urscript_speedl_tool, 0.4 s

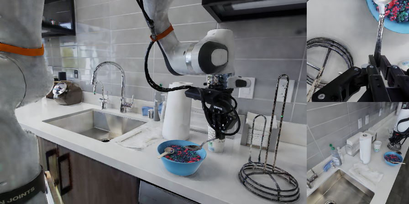R 241 237 580, 12 99 2, -40 3 91, 15. Camera 370, 1 21 98, 100 -3 0

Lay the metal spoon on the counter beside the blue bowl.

speedl(in_tool([-0.035, -0.007, 0.006, -0.06, 0.13, -0.69]), a=5)
rq_move(255)
